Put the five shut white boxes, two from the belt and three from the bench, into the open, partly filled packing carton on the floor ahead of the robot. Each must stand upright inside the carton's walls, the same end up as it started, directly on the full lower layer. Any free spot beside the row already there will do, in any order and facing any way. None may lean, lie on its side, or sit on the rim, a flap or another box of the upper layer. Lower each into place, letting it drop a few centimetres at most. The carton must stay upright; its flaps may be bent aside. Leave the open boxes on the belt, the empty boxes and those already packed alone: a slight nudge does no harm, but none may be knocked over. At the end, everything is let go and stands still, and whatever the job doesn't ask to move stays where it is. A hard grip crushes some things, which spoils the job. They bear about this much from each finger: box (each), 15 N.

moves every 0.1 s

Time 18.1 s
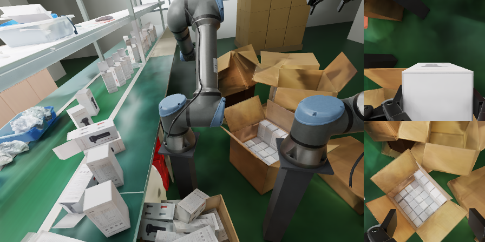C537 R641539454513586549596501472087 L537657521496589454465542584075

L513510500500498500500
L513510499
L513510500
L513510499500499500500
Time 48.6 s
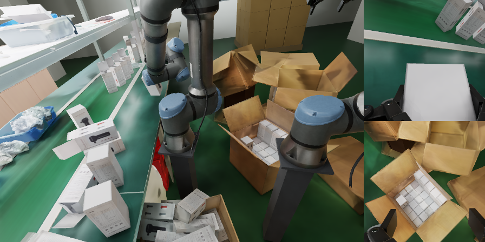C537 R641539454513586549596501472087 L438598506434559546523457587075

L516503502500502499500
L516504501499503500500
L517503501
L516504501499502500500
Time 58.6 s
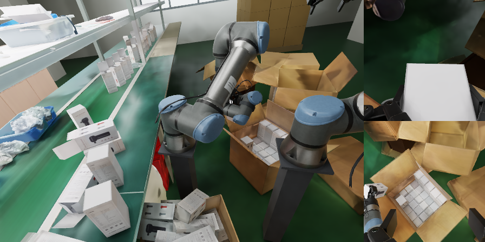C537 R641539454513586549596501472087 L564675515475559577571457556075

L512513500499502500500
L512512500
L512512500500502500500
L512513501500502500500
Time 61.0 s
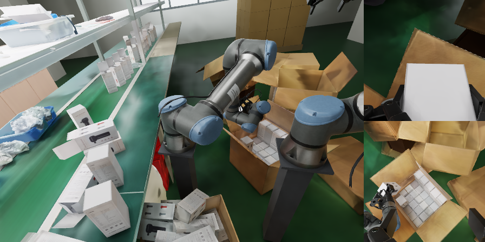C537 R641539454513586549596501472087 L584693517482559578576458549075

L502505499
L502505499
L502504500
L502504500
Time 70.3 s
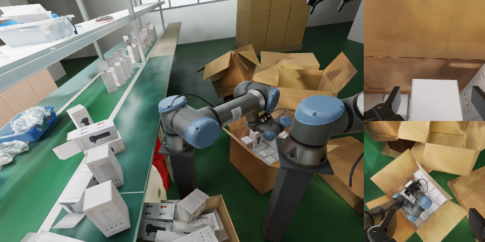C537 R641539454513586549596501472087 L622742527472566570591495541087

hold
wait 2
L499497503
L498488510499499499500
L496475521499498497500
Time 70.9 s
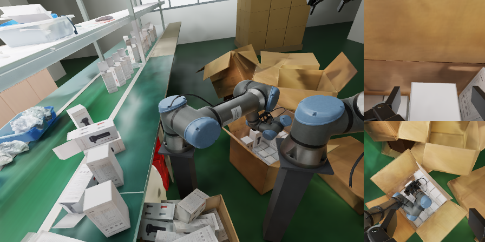C537 R641539454513586549596501472087 L622739529472566569591495542087

L494461533498497495500
L490449543497497494500
L484436551496496493500
L477425556496496491500
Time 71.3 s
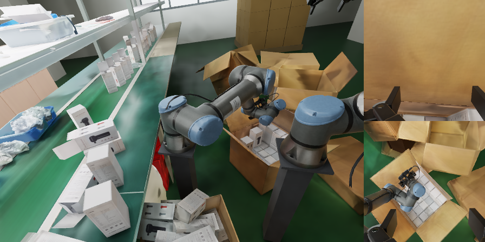C537 R641539454513586549596501472087 L618720545474571565588490546087

L468415558496496490500
L459406559497496489500
L449399556498496488500
L440394551499496488500
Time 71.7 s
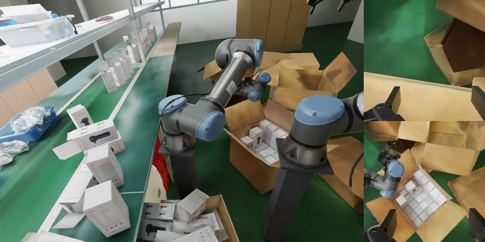C537 R641539454513586549596501472087 L602686566481577561583480551087

L432390543499496487500
L425389534500496487500
L420390523502497487500
L417393512503498488500
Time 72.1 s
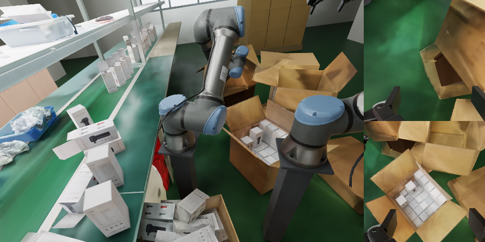C537 R641539454513586549596501472087 L574645577491579561576466555087

L418398500504498489500
L420404489505498489500
L424412479506498490500
L430421472506499491500
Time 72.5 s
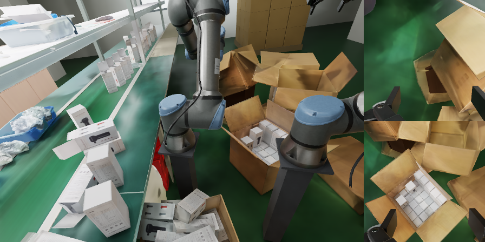C537 R641539454513586549596501472087 L545611573500576565570453555087

L437431467507499492500
L445440465507500493500
L454450464507500495500
L462459465506500496500
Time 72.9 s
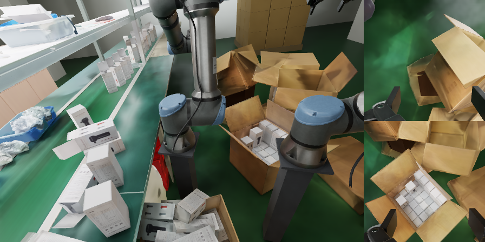C537 R641539454513586549596501472087 L525590560506570571565443551087

L470468468506500497500
L477476473505500497500
L484483480504500498500
L491490488
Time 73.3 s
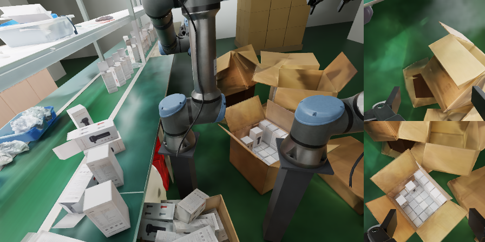C537 R641539454513586549596501472087 L517582551508565575563438547087

L496495495
hold
hold
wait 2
L496501501
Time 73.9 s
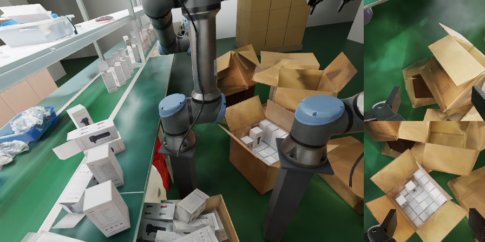C537 R641539454513586549596501472087 L516581550508565575563438547087

L486502502499500502500
L470504504499499503500
L454506505499498505500
L438508504499498506500
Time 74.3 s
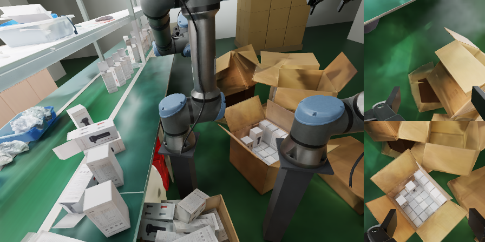C537 R641539454513586549596501472087 L504583552504566575565441549087

L425509501498497508500
L413511497497497508500
L403512491497497509500
L395513484496497509500
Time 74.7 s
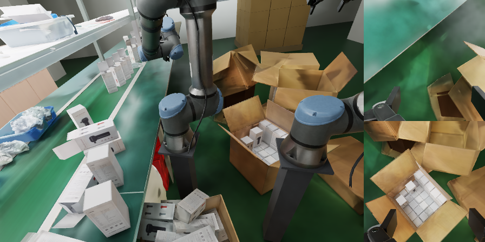C537 R641539454513586549596501472087 L471587550494569572569450553087

L390513475496496510500
L387513466496496510500
L386513455496496510500
L388513445495496510500
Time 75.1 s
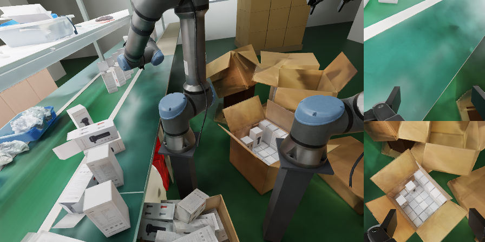C537 R641539454513586549596501472087 L429592537481571568571462559087

L393512436495495509500
L398512428496495509500
L405511421496495509500
L414510416496496510500
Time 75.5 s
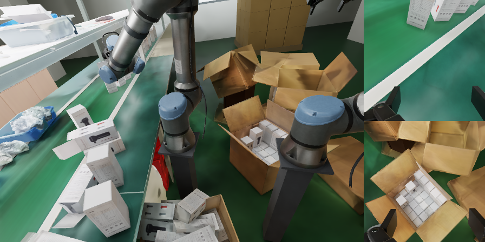C537 R641539454513586549596501472087 L392596510469572562571474565087

L424508412496496509500
L433507410496496509500
L443506411496495509500
L453505414496495509500
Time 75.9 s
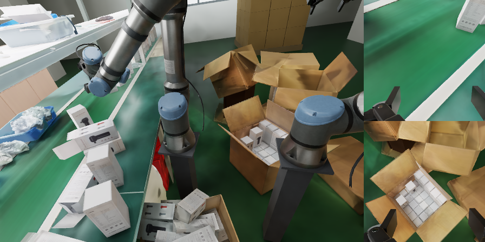C537 R641539454513586549596501472087 L367598478457570557570486570087

L462504418497495508500
L470503424497496507500
L477503433497496506500
L483502443497496506500
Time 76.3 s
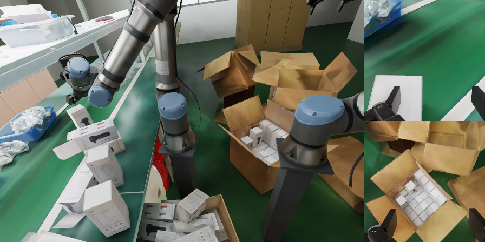C537 R641539454513586549596501472087 L356600451448568551567495574087

L488502454497497505500
L492500466498498504500
L495500479
L498500491
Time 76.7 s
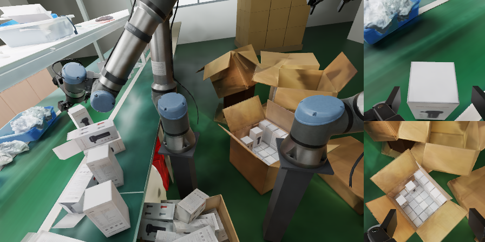C537 R641539454513586549596501472087 L353600439443567548565500576087

L499500498
hold
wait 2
L498504502499502499500
L496509504499504499500
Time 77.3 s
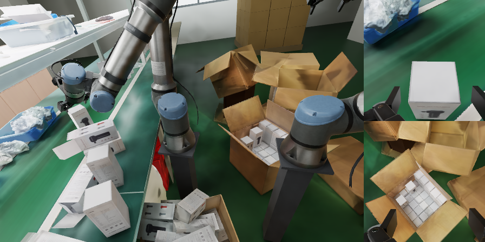C537 R641539454513586549596501472087 L353601439444567549566500575087

L494511505498503499500
L494510504499501499500
L494509504498500498500
L494509504
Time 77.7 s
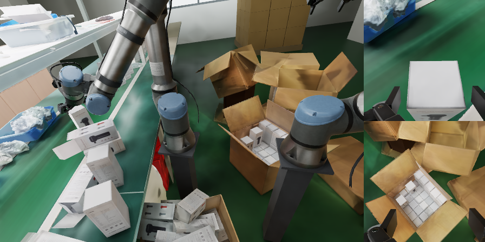C537 R641539454513586549596501472087 L351605441447569549567500574087

L494509505498500498500
L494509505
L494509505498500498500
L494509504
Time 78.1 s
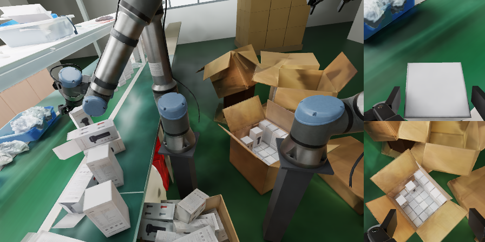C537 R641539454513586549596501472087 L349608443448571547567500574087

L496506503
L497505502
L497504502
L497505502
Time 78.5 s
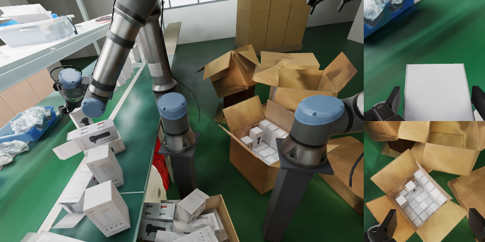C537 R641539454513586549596501472087 L348610444449572547567500574087

L497503502
L498502501500500500487
L499500500500500500487
L500500500500500500487
